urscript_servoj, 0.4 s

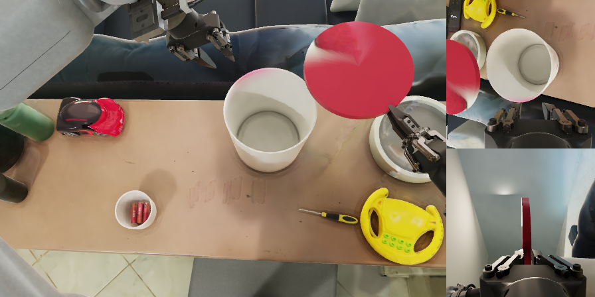R joints 84 -39 -122 130 152 -22 10, 451 -177 249, 75 66 1, 1 0 -100, 14. L joints 113 45 -99 -91 -26 -33 75, 497 127 291, 10 -35 -93, -24 90 -36, 37. Camera 156 19 876, 29 13 -95, 15 -98 -9
servoj([1.4690, -0.6720, -2.1341, 2.2658, 2.6449, -0.3774, 0.1728]) # right
rq_move(214) # right
servoj([1.9689, 0.7916, -1.7217, -1.5916, -0.4618, -0.5782, 1.3027]) # left
rq_move(148) # left

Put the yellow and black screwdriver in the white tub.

servoj([1.3954, -0.6990, -2.0405, 2.2450, 2.6523, -0.3815, 0.1689]) # right
rq_move(255) # right
rq_move(147) # left
